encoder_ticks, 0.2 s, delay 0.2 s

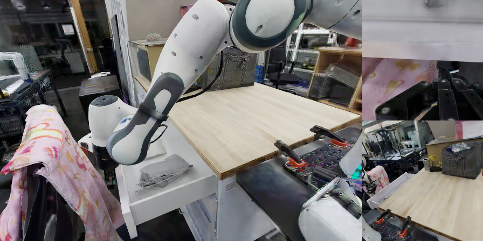R joints 49 69 10 -72 -17 153 -25, 417 649 128, 11 18 -98, -99 2 -11, 1. Camera -109 564 629, 81 -33 -48, -41 -91 -7
2610,2836,2159,1231,1858,3792,1761,1

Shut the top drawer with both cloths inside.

2609,2816,2135,1177,1846,3819,1772,0
